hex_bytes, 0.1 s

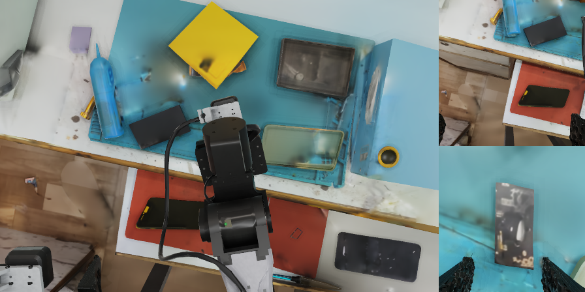R -20 750 -75, -8 94 33, 97 0 24, 53. L -230 528 -218, -1 89 46, 100 -1 3, 94. Camera 831, -5 99 -12, 100 5 0

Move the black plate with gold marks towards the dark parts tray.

858811831800809800711800800800800800800000
